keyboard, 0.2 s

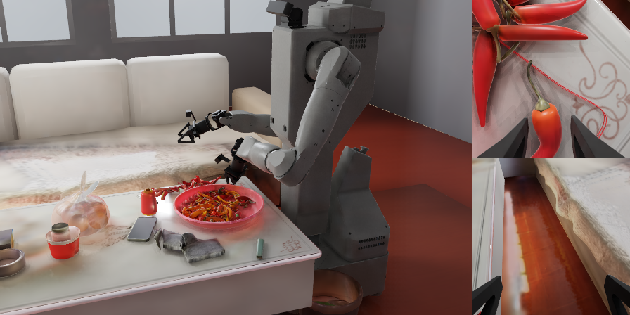R -262 702 2193, -91 42 -8, -9 0 100, 89. L -21 859 2016, -25 92 30, 49 -15 86, 37. Camera 886, 0 34 94, 100 0 0

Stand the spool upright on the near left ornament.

R> x1 L> d1 r23 s6 l1
